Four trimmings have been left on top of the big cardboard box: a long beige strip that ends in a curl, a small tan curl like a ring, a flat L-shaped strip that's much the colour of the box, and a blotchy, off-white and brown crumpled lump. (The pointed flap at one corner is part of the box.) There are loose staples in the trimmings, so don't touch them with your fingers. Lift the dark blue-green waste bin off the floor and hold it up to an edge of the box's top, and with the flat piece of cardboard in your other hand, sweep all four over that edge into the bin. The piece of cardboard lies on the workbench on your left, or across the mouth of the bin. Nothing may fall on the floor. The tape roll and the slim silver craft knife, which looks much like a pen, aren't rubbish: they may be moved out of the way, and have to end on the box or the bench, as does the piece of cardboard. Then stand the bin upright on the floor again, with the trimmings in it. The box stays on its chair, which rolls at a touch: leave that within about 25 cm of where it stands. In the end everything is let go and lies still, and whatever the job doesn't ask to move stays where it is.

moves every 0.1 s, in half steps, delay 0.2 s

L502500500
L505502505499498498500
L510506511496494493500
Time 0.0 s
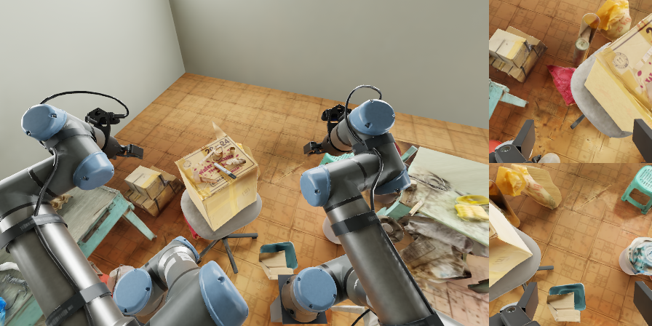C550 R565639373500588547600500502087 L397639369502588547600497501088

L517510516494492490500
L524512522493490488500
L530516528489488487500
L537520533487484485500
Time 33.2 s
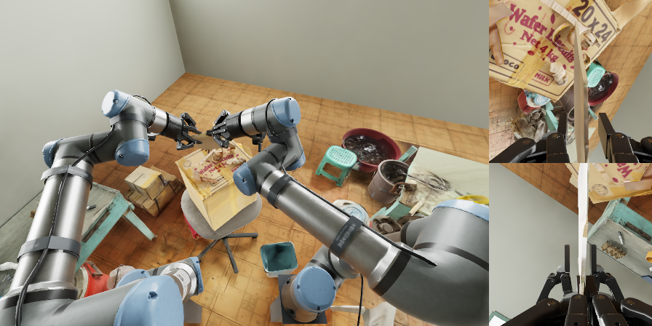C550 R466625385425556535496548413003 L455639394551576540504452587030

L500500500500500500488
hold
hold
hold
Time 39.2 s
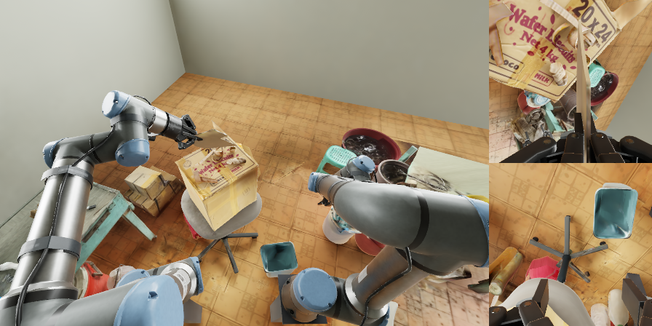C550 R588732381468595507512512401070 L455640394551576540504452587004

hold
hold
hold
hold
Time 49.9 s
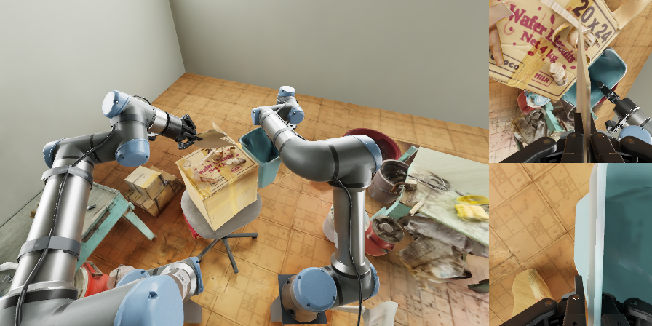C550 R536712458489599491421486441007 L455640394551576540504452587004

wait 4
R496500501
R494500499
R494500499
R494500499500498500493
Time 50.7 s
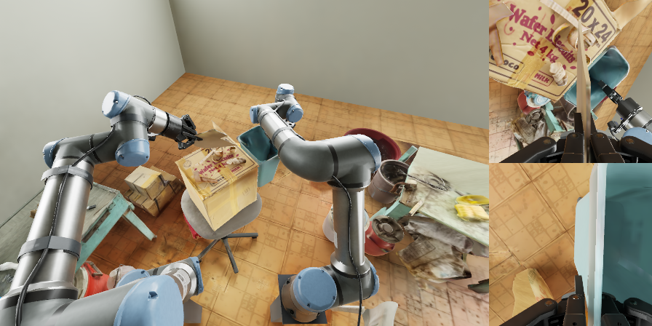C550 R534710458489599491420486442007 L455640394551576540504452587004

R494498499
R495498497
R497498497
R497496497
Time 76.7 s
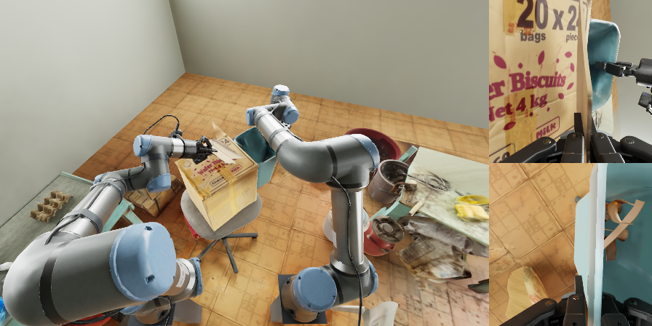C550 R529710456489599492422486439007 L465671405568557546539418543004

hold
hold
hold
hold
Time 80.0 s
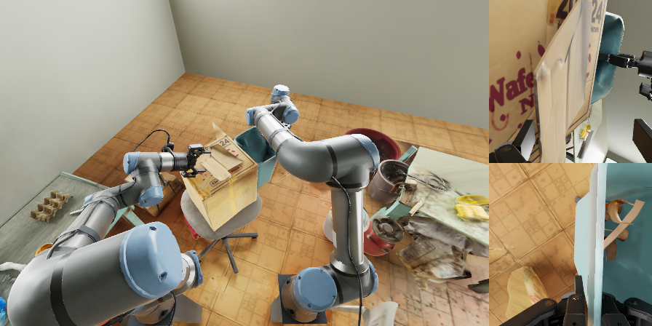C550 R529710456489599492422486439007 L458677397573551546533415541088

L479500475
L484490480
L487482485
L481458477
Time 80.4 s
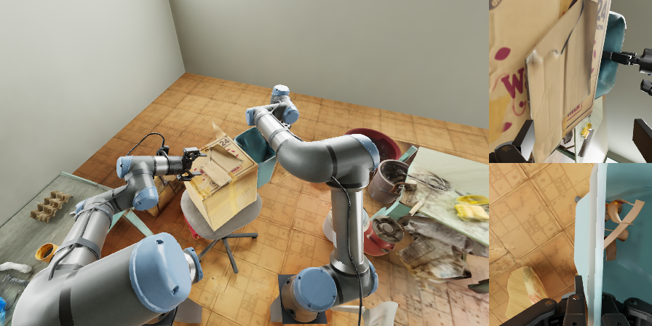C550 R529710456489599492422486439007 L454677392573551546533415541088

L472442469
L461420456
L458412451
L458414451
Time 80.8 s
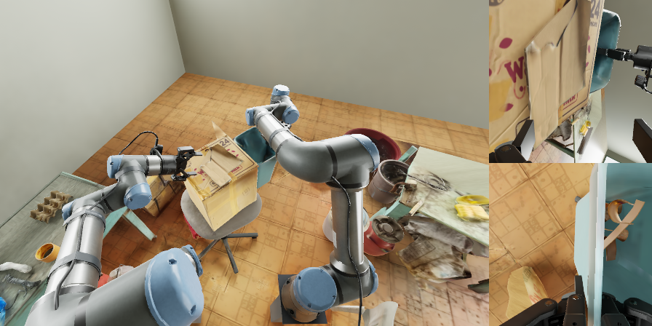C550 R529710456489599492422486439007 L451669388573551546533415541088

L463424456
L474446469
L482462479
L492484490
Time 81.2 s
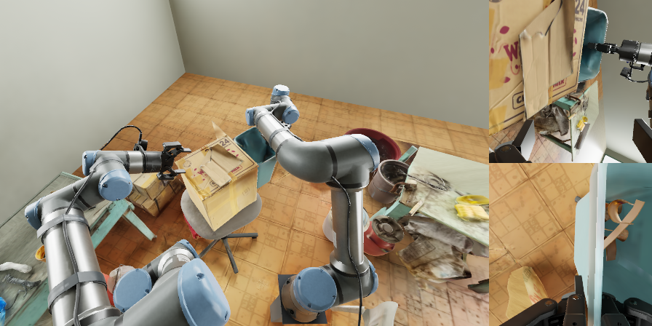C550 R529710456489599492422486439007 L444655379573551546533415541088

L495492497
hold
hold
hold
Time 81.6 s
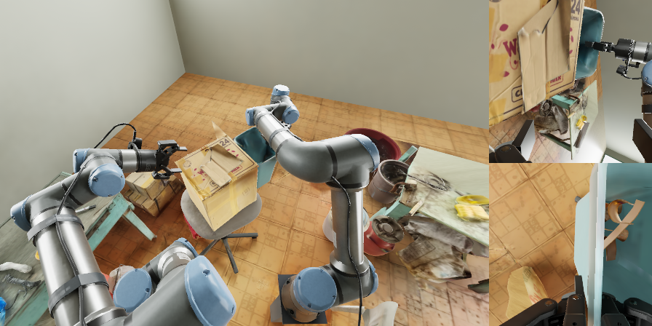C550 R529710456489599492422486440007 L442651378573551546533415541088

hold
R507504497
R527512492500496500493
R559524483500490498493
R593536473502486499493
R621546459502482499493
R639558442502478499493
R656564424502474499493
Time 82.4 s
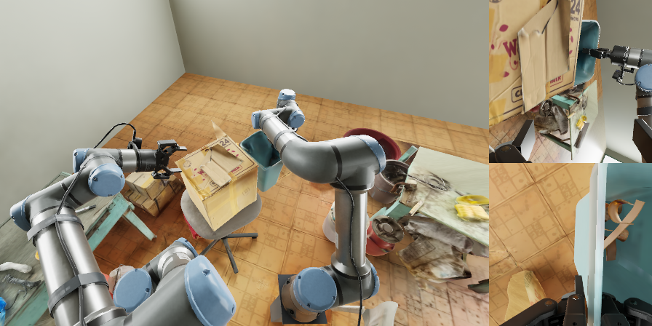C550 R540715452490599491425487435007 L442651378573551546533415541088

R666570406502472499493
R671572386500470498493
R671572368500468498493
R661572349499466498493
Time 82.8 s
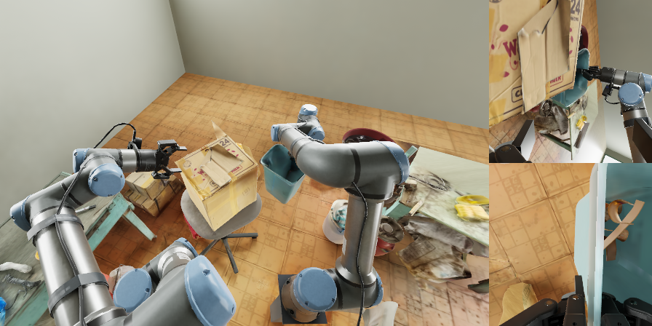C550 R568727438493599491437488423007 L442651378573551546533415541088

R652570335498466500493
R636566327498466500493
R620560323498468501493
R600554322498470501493
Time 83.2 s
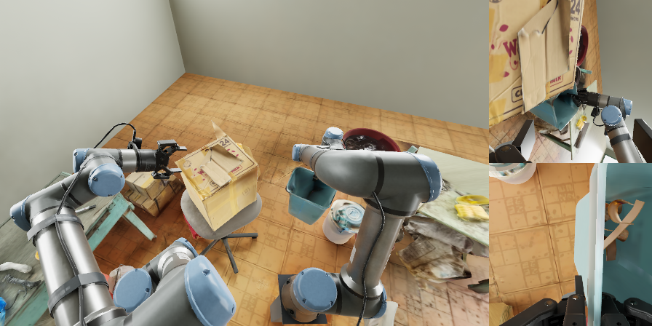C550 R596740411496599489454488412006 L442651378573551546533415541088

R582548328496472501493
R564542341496474501493
R548532359498478501493
R534524383498482501493
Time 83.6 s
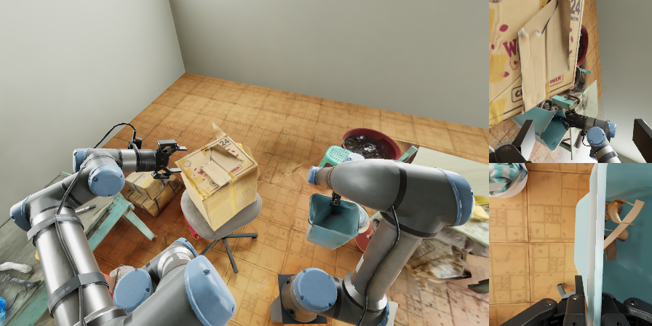C550 R614750379497599486472485405006 L442651378573551546533415541088

R521518410498486501493
R515510446498492500493
R506504477
R503500495
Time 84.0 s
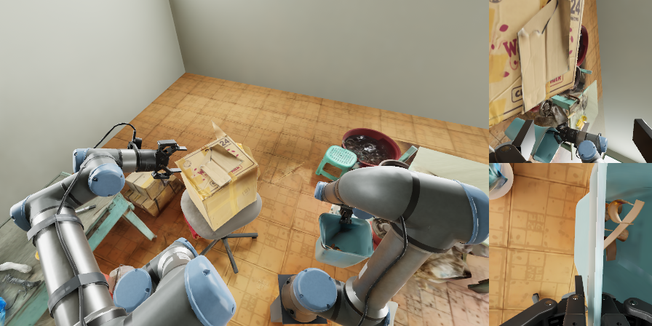C550 R619755359498599484483483403007 L442651378573551546533415541088

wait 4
R499506504
R493518519500498500493
R486538542500496502493
R476560568500494500493
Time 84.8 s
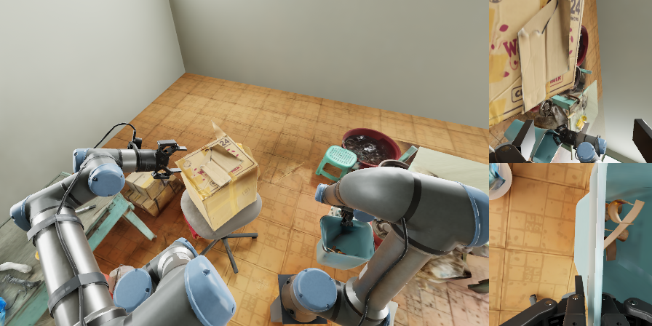C550 R620756358498599484483484403007 L442651378573551546533415541088

R464584584500492500493
R449606595500492500493
R435628600500490502493
R419650600500490502493
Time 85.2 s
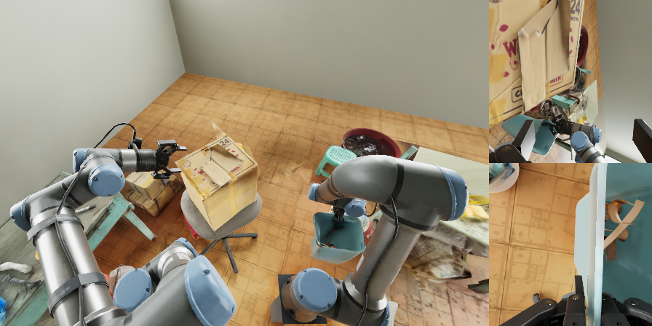C550 R615767370499599484487484402006 L442651378573551546533415541088

R407670591500488500493
R396686576500488500493
R386700557500486500493
R379708533500486502493
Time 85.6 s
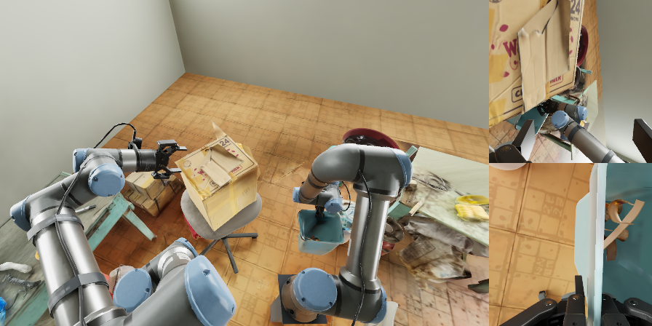C550 R601794387499599484494484402006 L442651378573551546533415541088

R377712508500486500493
R382708484498488500493
R392700462498488500493
R404688444498488501493
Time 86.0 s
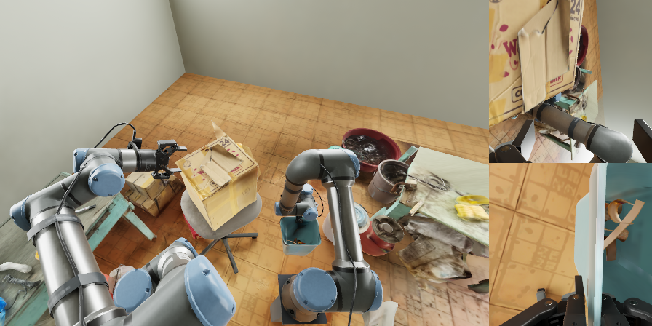C550 R579831393501599484502484401006 L442651378573551546533415541088

R418672429500490502493
R434652423500490500493
R449628422500492500493
R463602432498492500493
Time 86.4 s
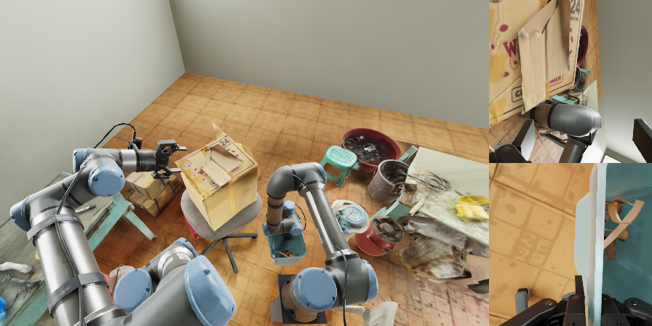C550 R563864383501599483509483402006 L442651378573551546533415541088

R476574447
R486546466
R493520484
R497506495
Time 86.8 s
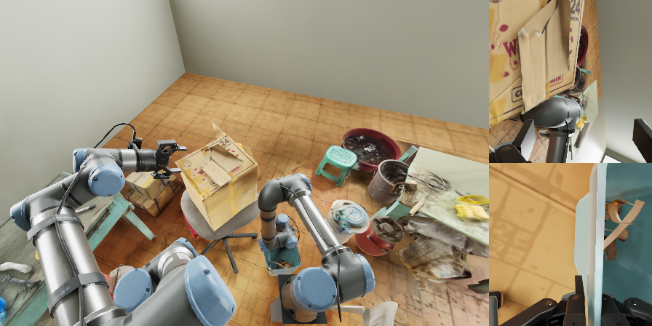C550 R556881372502598483513482402006 L442651378573551546533415541088

hold
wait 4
R500510500
R500520498502498500493
R500522498
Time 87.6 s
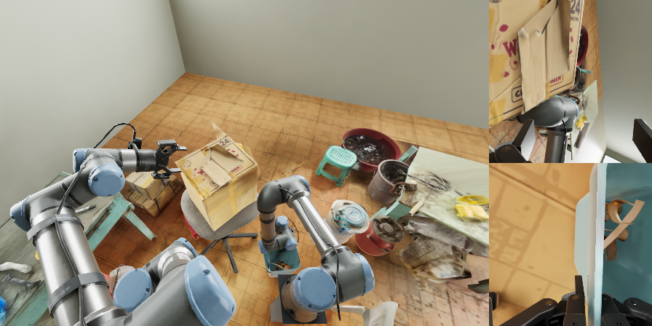C550 R556883370502598483513482402006 L442651378573551546533415541088

R500516498
R501508502
R502506500
R502502500498500500537
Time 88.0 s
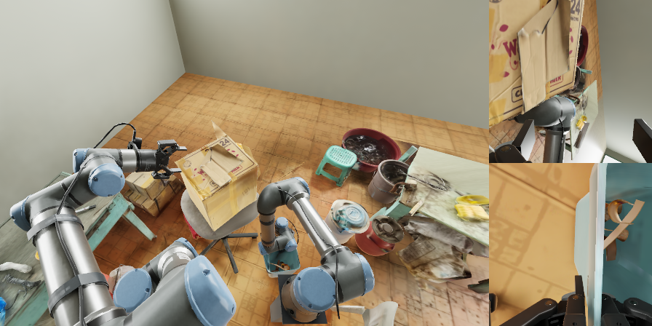C550 R556886370502599483514483402006 L442651378573551546533415541088

R502500499498500500537
R502500500500500500537
R499498504502500500525
R500498502500500500513
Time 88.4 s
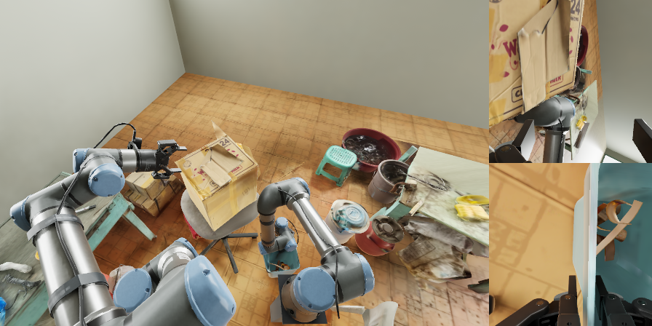C550 R556887370502598483514482403024 L442651378573551546533415541088

hold
hold
hold
hold
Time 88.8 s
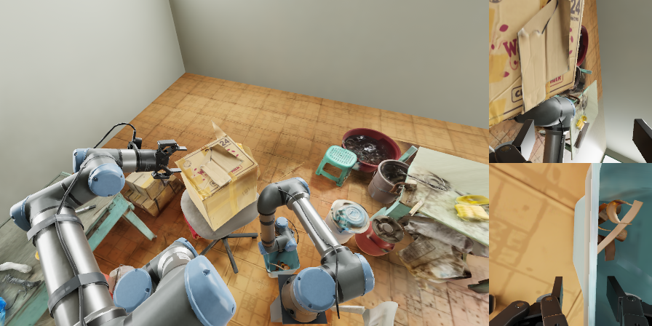C550 R556887370502598483514482403043 L442651378573551546533415541088

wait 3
R500488502
R499476504
R500444510
R499424514
R498394518
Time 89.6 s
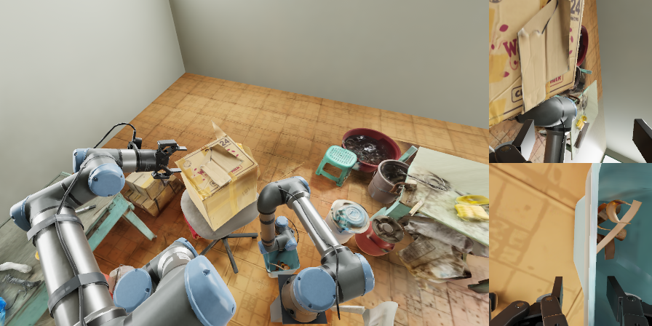C550 R556884371502598483514483402043 L442651378573551546533415541088

R497382520
R498386518
R498398518
R499430512
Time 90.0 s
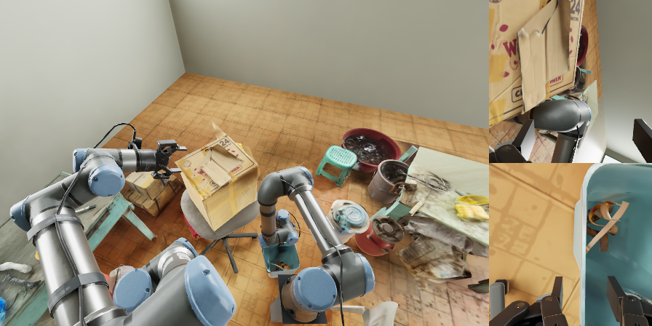C550 R555865374502598483514483402043 L442651378573551546533415541088

R500448508
R500480502
R500490500
hold
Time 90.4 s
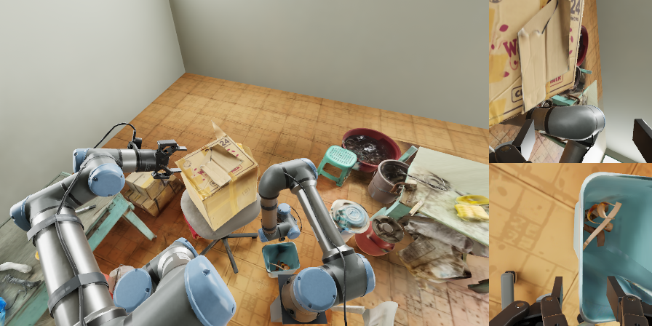C550 R555853376502599483514483402043 L442651378573551546533415541088

hold
hold
hold
hold
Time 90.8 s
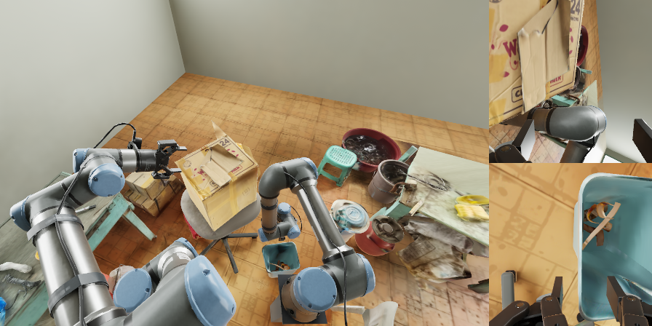C550 R555852376502598483514483402043 L442651378573551546533415541088

hold
hold
hold
hold
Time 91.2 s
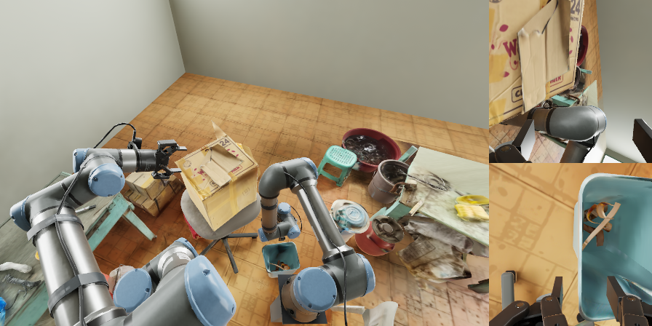C550 R555852376502598483514483402043 L442651378573551546533415541088

hold
hold
hold
hold
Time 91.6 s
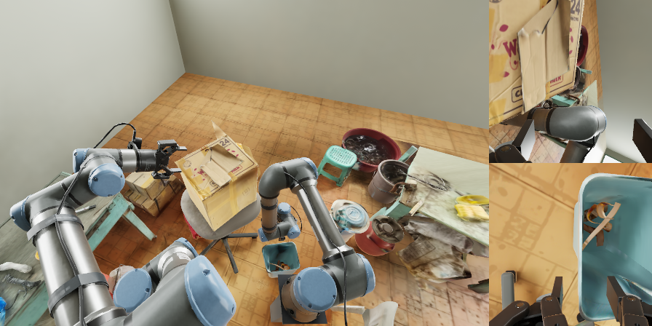C550 R555852376502598483514483402043 L442651378573551546533415541088

done
